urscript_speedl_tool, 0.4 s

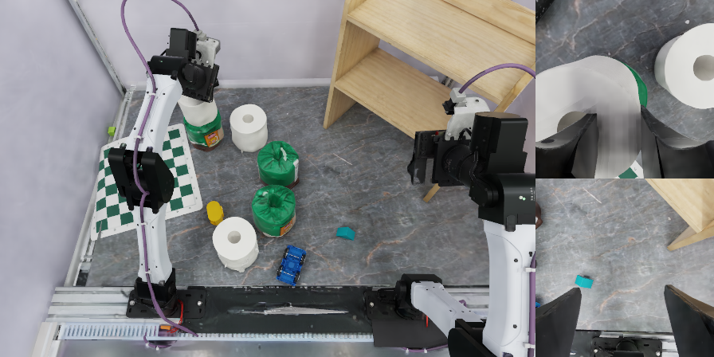R 311 618 374, -4 66 75, 100 0 6, 77. L -201 753 698, 18 78 60, 93 5 -35, 32. Camera 951, -3 87 49, 100 3 0

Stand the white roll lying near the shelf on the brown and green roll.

speedl(in_tool([0.000, 0.000, 0.000, 0.00, 0.00, 0.00]), a=5) # right
rq_move(35) # right
speedl(in_tool([0.006, 0.000, -0.011, 0.00, 0.00, 0.00]), a=5) # left
rq_move(96) # left
